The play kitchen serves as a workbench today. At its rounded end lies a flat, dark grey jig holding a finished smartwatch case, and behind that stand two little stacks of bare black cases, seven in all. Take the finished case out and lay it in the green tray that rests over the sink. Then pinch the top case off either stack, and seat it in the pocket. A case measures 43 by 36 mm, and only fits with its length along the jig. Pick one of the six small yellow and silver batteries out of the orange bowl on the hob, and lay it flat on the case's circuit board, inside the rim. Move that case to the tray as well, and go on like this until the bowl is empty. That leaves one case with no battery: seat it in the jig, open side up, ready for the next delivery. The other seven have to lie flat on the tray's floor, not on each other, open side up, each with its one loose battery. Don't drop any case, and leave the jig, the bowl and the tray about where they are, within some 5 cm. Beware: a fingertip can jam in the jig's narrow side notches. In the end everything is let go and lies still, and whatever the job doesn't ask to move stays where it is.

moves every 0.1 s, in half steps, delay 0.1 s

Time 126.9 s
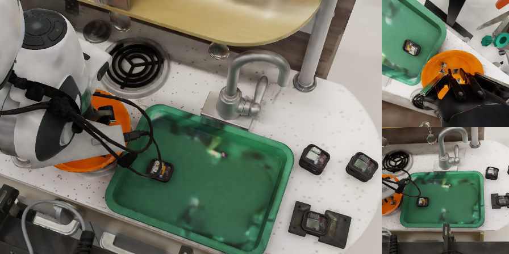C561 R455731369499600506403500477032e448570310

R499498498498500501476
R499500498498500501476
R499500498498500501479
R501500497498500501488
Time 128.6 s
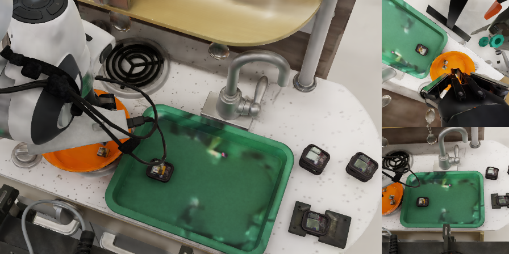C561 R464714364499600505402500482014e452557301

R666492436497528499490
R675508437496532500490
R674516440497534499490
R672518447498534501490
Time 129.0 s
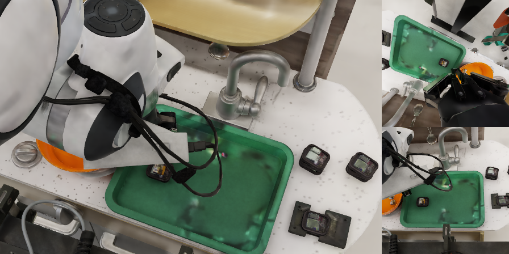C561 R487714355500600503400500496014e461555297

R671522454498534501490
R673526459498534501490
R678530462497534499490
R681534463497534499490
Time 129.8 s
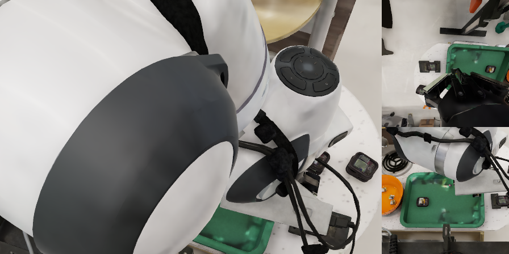C561 R537717336499600500404499529014e483563290

R623574485499506498490
R581578499
R549576509
R527560515
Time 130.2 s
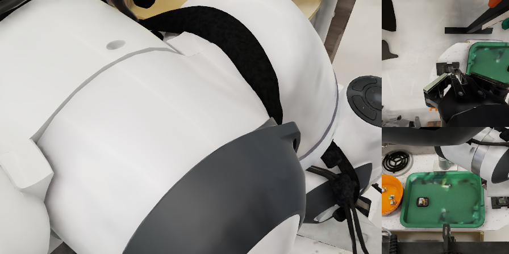C561 R550725332499600499405499532014e491571288

R520544518
R519530516
R517524517
R516520515
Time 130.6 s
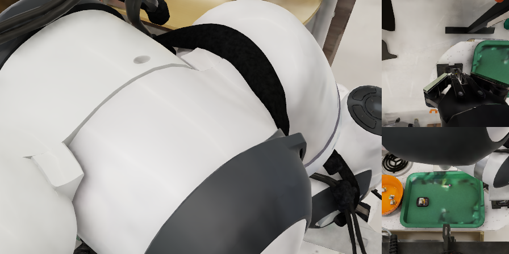C561 R550729332499600499405499532014e492575289

R514520514
R513518512
R513518512
R513518512
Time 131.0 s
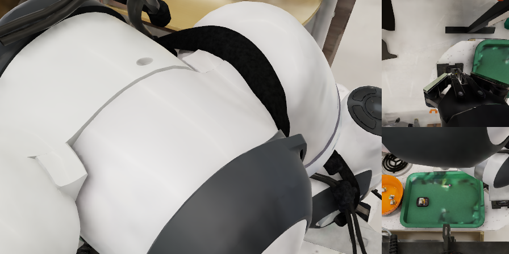C561 R551730332499600499405499532014e493577290

R513516512
R513516512
R510512509
R507506506
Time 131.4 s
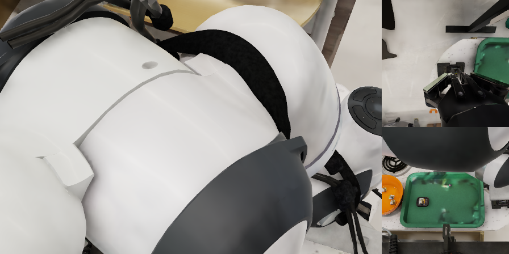C561 R552732334499600499405500532014e493578290

R503502503
hold
hold
hold
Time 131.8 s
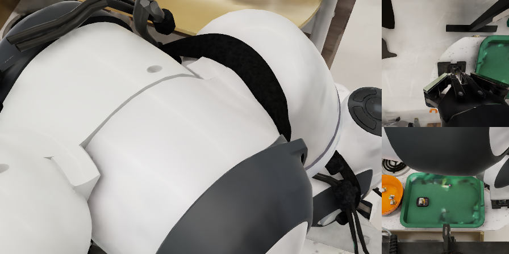C561 R552732334500600500405500531014e493579290

R499498496
R499498496
R499498496
R499498496
R499498496
R499498496
R499498496
R499498496
R499498496
R499498496
R499496496
R499496498
R499496498
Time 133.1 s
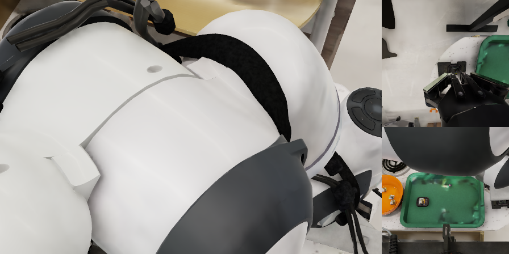C561 R552732334500600499405500532014e493579290

R500496500
R500496500
R498496501
hold
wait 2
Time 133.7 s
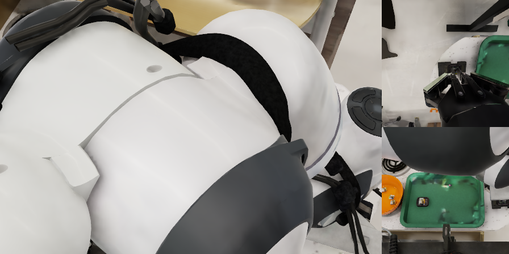C561 R553732334500600499405500532014e493579290

hold
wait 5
R500502500500500500539
R500504500500500500539
R503512501500500500539
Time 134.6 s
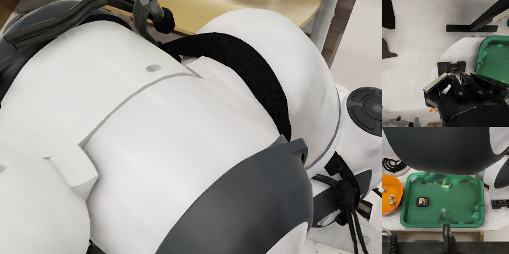C561 R552732334500600500405500532028e493579290

R503518503500500500530
R503522501500500500522
R503524501500500500513
R504524500
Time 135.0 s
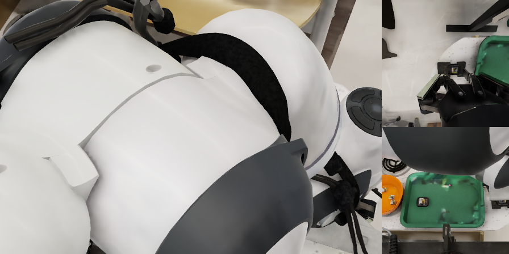C561 R552732334500600499405500532054e493579290

R505524502
R508520503
R508518505
R508516505
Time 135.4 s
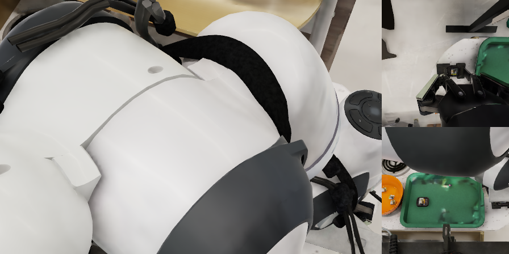C561 R551733333499600499405500532054e493580290

R509516507
R509516507
R509512507
R508508505
R506504504
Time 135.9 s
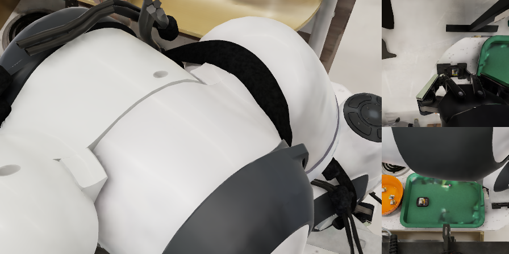C561 R552735334500600499405500532054e494581291

R503500503
hold
hold
hold
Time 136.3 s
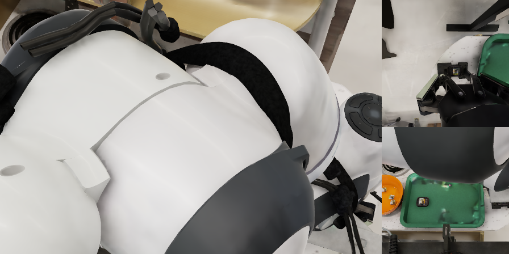C561 R553735334500600500405500532054e494582291

hold
R497500499500500500495
R497500499500500500495
R497500499500500500492
R493500498
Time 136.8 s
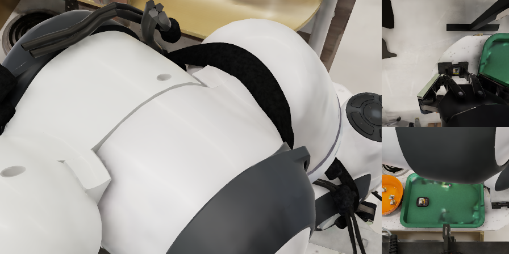C561 R553735334500600500405500532049e494582290

R493500498500500500486
R492500497500500500489
R489494494500500500490
R485486489498500501493
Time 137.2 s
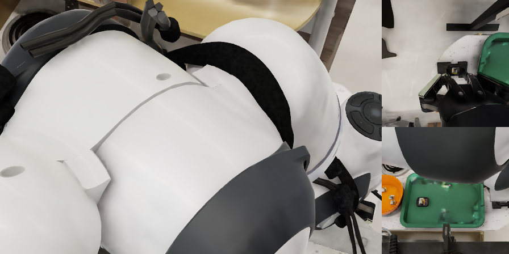C561 R553735335500600500405500532043e494581290

R486476486498500501493
R486464486498500501493
R482448487
R479434491
R445420497
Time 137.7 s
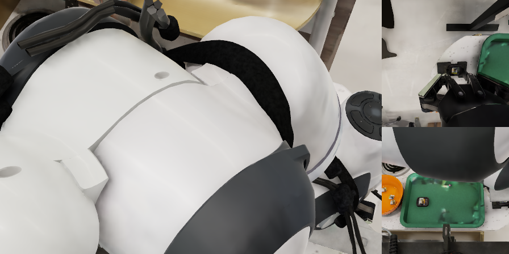C561 R553733335500600500405500532043e493579290

R412414504
R361428511498502501490
R324442516
R303458516498506501490
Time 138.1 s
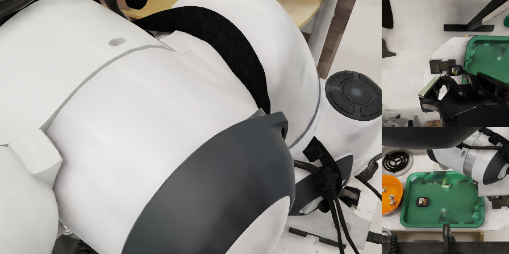C561 R536726340500600501405500532042e485571293

R297466513498506501490
R302468509498508501490
R309468509498510501490
R321472509500510500490
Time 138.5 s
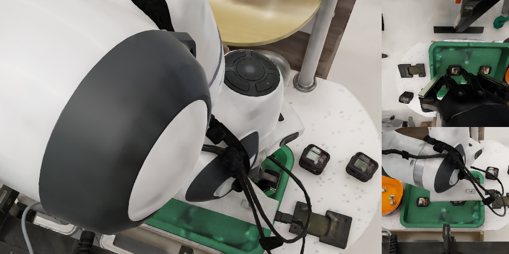C561 R510726345500600500405500533042e474566298

R332478509500510500490
R370502501500508500490
R406526495499508498490
R454534487499506498490
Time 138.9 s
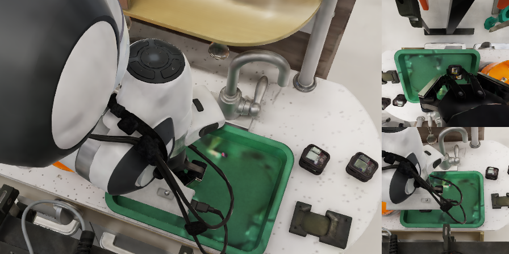C561 R486727349499600500406499534042e464565303

R486538486499506498490
R503530486499506498490
R510520492500506500490
R510510498500506500490
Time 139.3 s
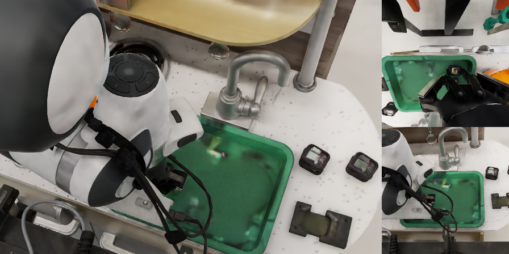C561 R483733347500600499406500534042e462568305

R509506501500506500490
R507502502
R506502500
R506502500
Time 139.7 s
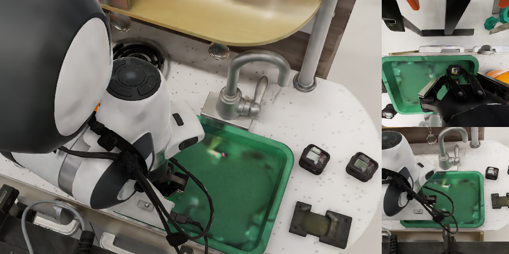C561 R484734347500600499406500534042e462569306

R506502500
R506502500
R506502500
R506502500
R506502500
R506502498
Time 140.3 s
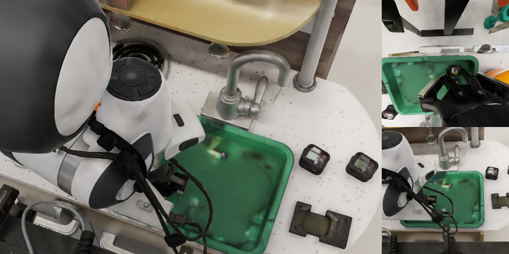C561 R484734347500600500407500536042e462569306

R506502498
R506502498
R504502499
R502502499500498500515
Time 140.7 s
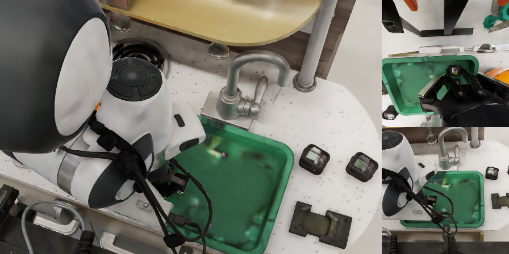C561 R484734347500600500407500537042e462570306

R500500500500498500515
R498496494500498500515
R496488489500498500507
R496474489
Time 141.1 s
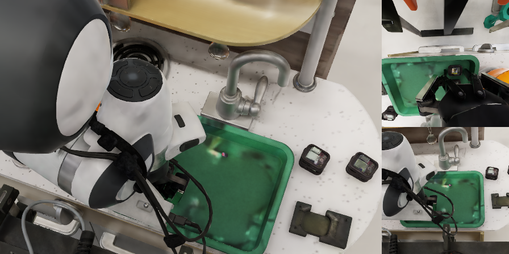C561 R484735347500600500407500537058e462569306

R496462489
R502448489
R510434488
R552426491500500500500
R593422492
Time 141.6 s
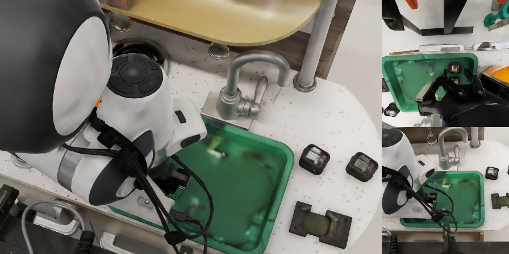C561 R486731349501600502407500538058e464568304

R639430494496506501500
R669440499494510502500
R682452505495512504500
R682462512495512504500
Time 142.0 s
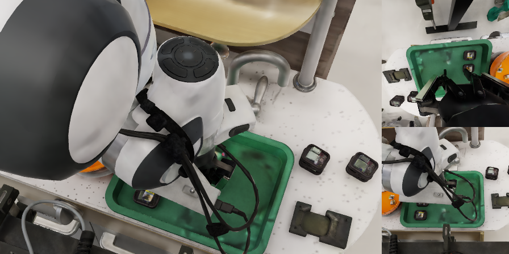C561 R509724350501600502410500545057e470565300

R680470517495512504500
R681478520494512502500
R680484523494512500500
R683486524494510500500
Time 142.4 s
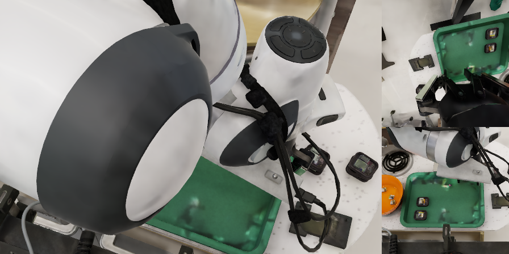C561 R539718353500600502416499555057e481571296

R681488525494508500500
R683490524494508500500
R662500521496502500500
R645512520
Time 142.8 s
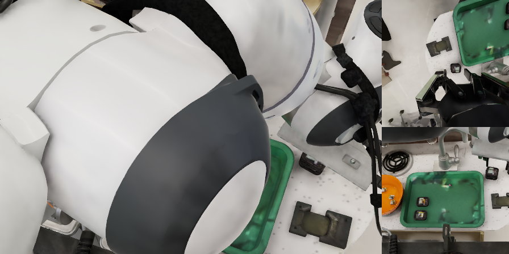C561 R564716356499600503420498560057e489582295

R599528513493496498500
R564536512493494498500
R533530509493494498500
R517516506493492498500
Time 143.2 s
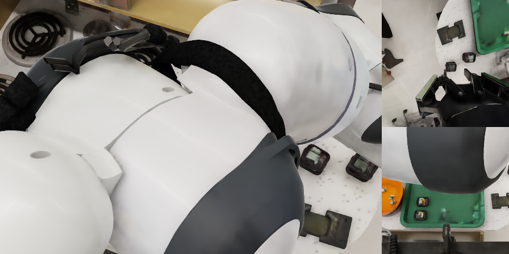C561 R573721358499600503420498560057e494592293

R511502500493494498500
R509492496493494498500
R508488493493494498500
R505488490492496501500
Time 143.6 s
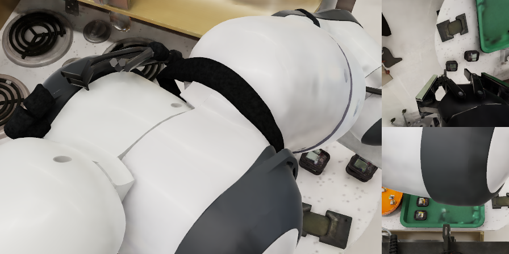C561 R574723359500600503420498560057e495597294

R504488488492496501500
R504488488491496499500
R506488487493496498500
R506488487493496498500
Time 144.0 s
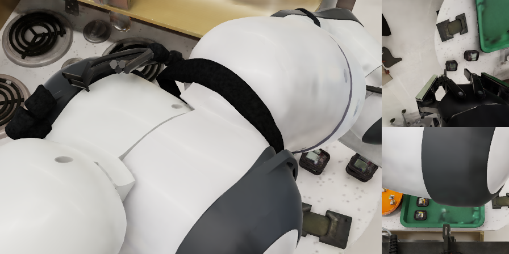C561 R574723359500600503420498559057e495597294

R505488490494496500500
R503490492
R500492496
R499494498
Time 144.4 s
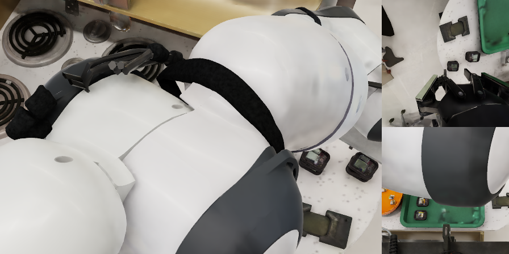C561 R575722358500600500418500558057e495597294

R497498499
hold
hold
hold
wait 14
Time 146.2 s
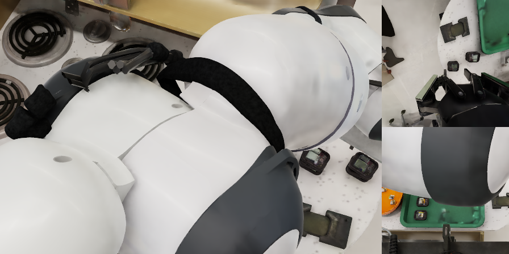C561 R575722358499600500419500558057e495597294

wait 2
R501518502500508500500
R501534504500514500500
R503542503500512500500
R507546506499508498500
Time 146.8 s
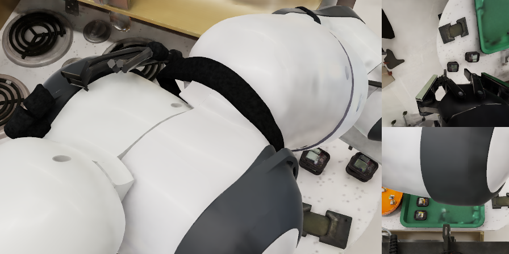C561 R574723357499600499421500562057e495597294

R508546510
R511542511
R512536510
R512530510
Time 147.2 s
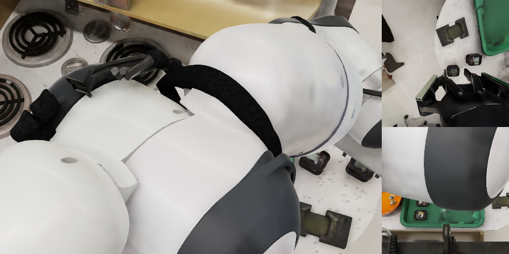C561 R572727356498600498422500563057e495600294

R515522511505500496500
R518518513505500496500
R518516514504500494500
R518516514505500496500
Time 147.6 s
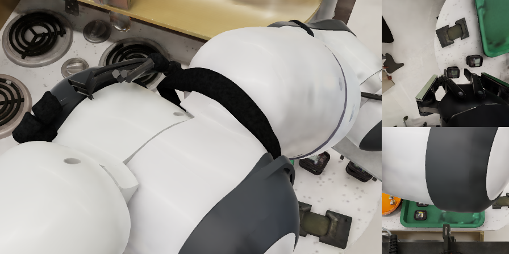C561 R572728356498600498422500563057e495601294

R518516514505500496500
R518516513505500496500
R514512509
R511506506
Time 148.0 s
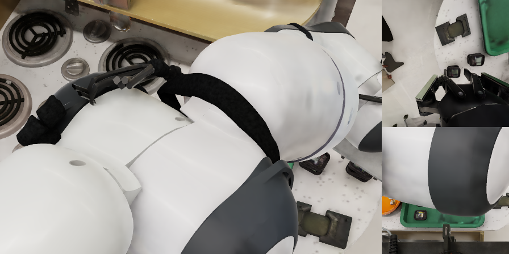C561 R574731357500600499422500563057e495603294

R506500504
R503496501
R498494501
R497496499
